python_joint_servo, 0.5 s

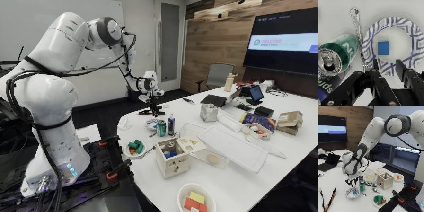R joints 39 46 -12 -104 1 145 31, 560 271 124, 0 -15 -99, 4 99 -15, 35. Camera 126 -511 649, 46 77 -44, 86 -52 0
arm.servo_j([0.680, 0.805, -0.203, -1.817, 0.020, 2.530, 0.533])
arm.gripper.move(0.035)

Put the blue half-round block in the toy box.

arm.servo_j([0.701, 0.849, -0.233, -1.769, -0.010, 2.498, 0.567])
